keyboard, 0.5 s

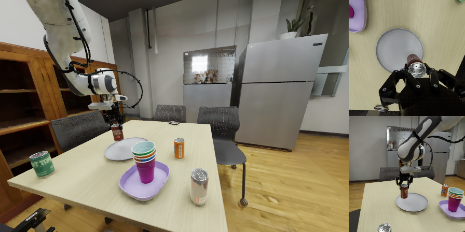R -370 251 650, 2 100 2, -98 1 19, 59. Camera 388, -1 27 96, 100 3 0

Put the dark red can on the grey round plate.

> d32 f28 w16 x40
